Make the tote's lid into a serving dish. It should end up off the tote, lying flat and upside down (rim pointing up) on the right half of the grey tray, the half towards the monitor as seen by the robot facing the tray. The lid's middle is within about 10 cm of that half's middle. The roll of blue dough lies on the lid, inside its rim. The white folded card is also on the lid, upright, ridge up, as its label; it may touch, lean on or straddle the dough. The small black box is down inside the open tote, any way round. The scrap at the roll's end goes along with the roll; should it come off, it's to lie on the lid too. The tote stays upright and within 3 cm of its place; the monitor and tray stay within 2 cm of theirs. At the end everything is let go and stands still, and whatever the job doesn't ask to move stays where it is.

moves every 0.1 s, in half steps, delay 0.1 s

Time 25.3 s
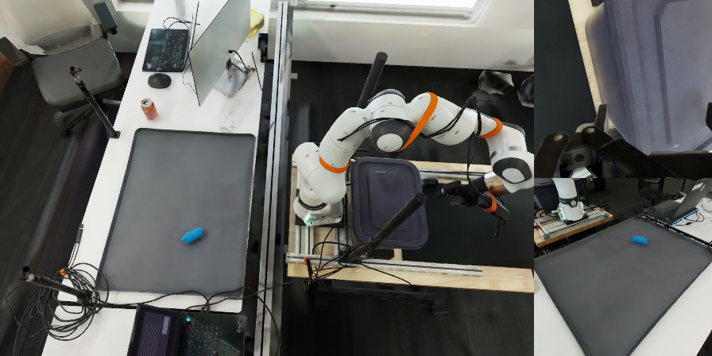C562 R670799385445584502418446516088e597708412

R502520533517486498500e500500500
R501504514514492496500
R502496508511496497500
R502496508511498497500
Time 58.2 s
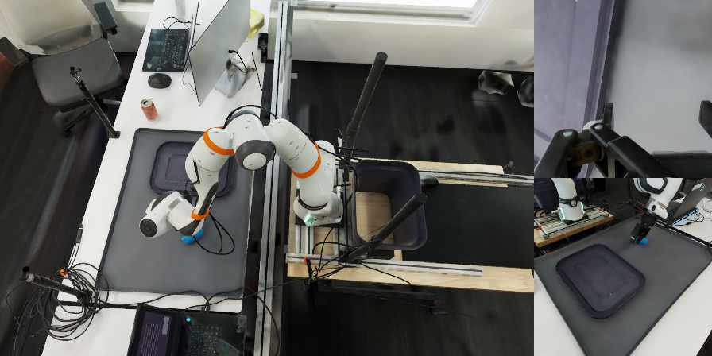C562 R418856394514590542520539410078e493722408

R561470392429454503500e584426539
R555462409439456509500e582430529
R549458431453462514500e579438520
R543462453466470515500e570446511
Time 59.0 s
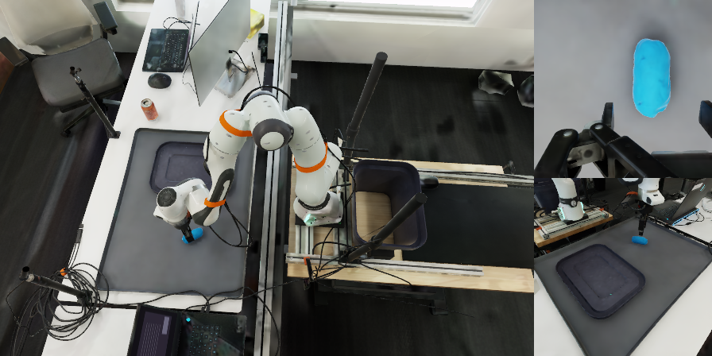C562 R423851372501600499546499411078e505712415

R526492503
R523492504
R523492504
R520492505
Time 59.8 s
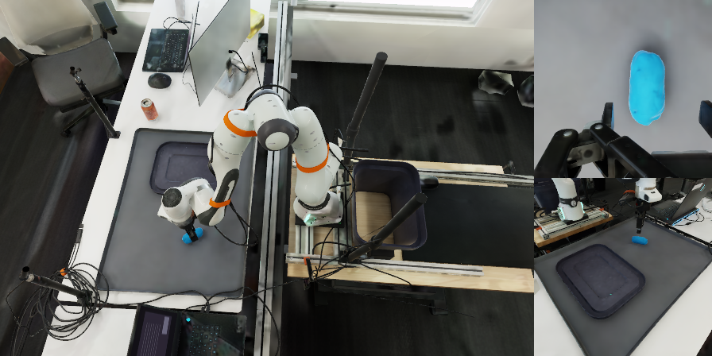C562 R426849373500600501547501412078e508710414

R497502498
R498504496
R496504495
R496504495
R498504496
R498504496
R498504496
R498504496
R494534494
R492562493498498499500
R491590492
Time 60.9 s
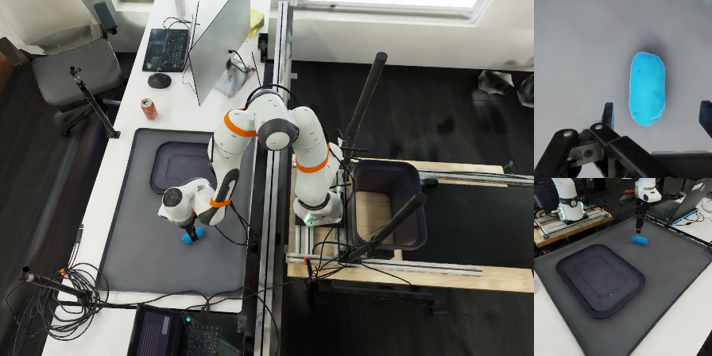C562 R426850373500600500547500412078e508710414

R489580496
R487580495
R485574498
R484560500
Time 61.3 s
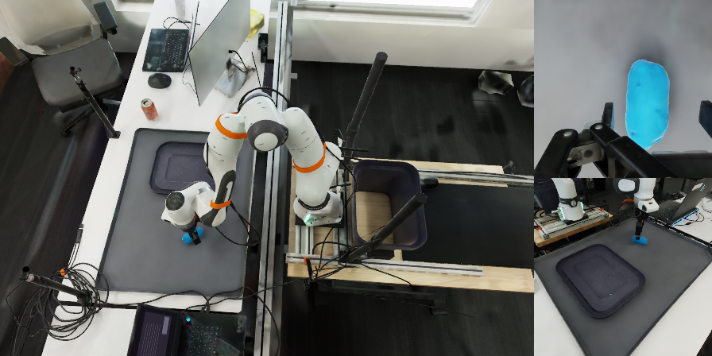C562 R427861372502600498548498412078e501716416

R486550501
R486532501505500503460
R486518504505500503460
R486508504507500504460
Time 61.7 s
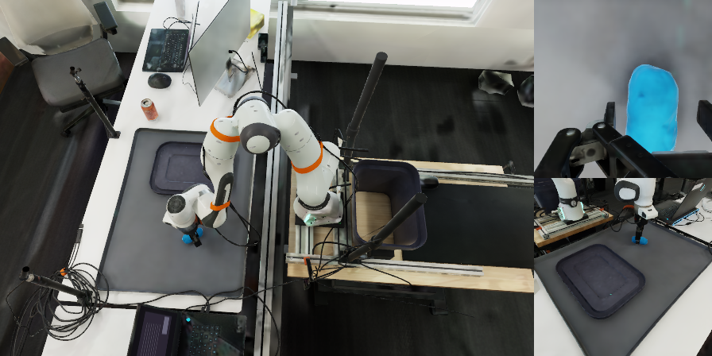C562 R427868372502600497548497412066e496720417

R487504506507500504460
R487504506507500504460
R493506505505500503460
R495506501505500503462
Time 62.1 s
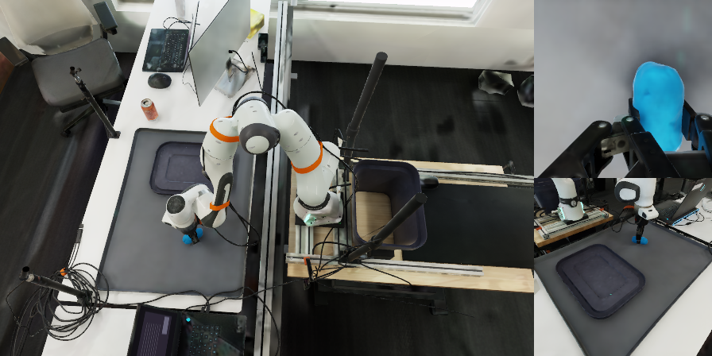C562 R426868372501600498548498412037e496721417

R495506501505500503464
R495506501505500503464
R494506503503500502464
R494506503
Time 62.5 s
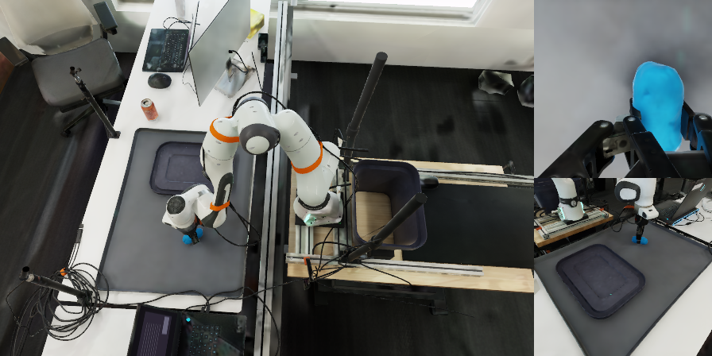C562 R426868372501600498548498412036e496720417

R494506503
R494506503
R494506503
R494484503
R494460503
R494436503
R497416505
R503402511
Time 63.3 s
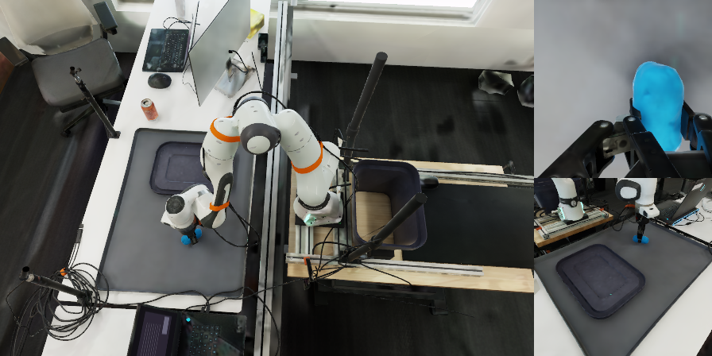C562 R424865370500600497547498412036e497719416

R510398519508498498490
R517422522508496498490
R522450522508496498490
R525472521506496497490
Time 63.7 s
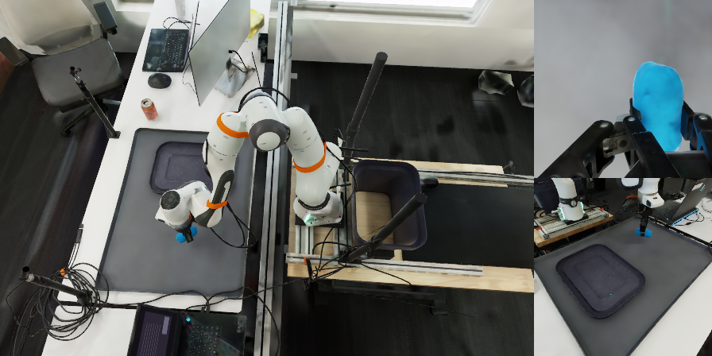C562 R422854370498600497547498412036e503714416

R526486520507498495490
R521488519505498496490
R518488517505498496490
R514486515
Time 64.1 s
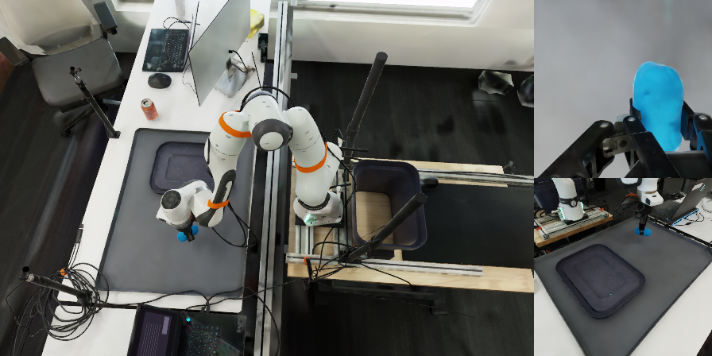C562 R424853371499600498547499412036e505713415

R509486512
R506490506
R502496501
hold
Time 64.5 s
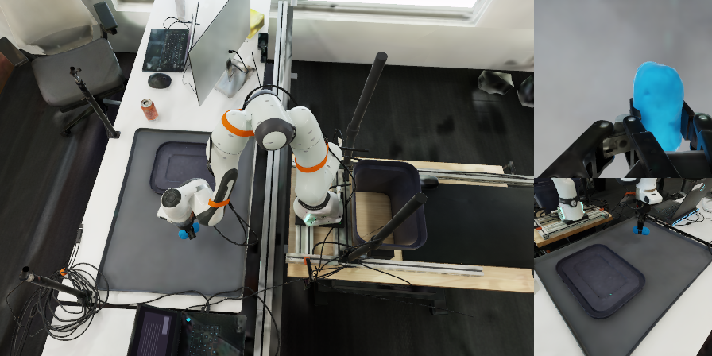C562 R425851373500600500548500412036e507711415

R499504497
R497504498
R497504498
R497504498
R497504498
R497504498
R497504498
R497504498
R473502526498508499490e490510513
R418502610497524501490e478526543
R360502733497548501490e463548583
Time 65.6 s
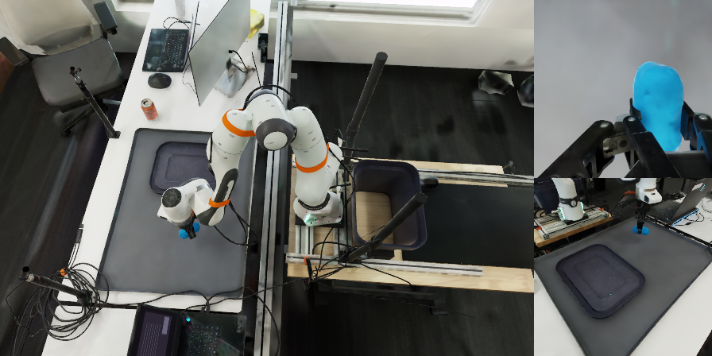C562 R424850374500600500547500412036e507711416

R375506712497540501490e465546577
R369518798496552500490e460568609
R417524704495536497490e465558579
R426528767495546497490e468570595
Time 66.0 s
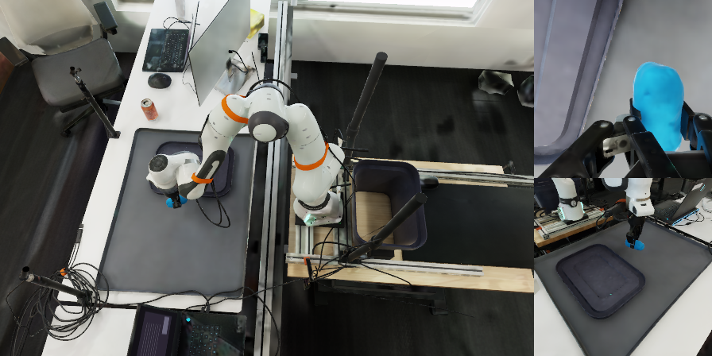C562 R407849411498600501525501403036e505716426

R449530792498548496490e474574596
R462522725499536497490e481560572
R478522681499526497490e484552560
R484518583498514496490e485536533
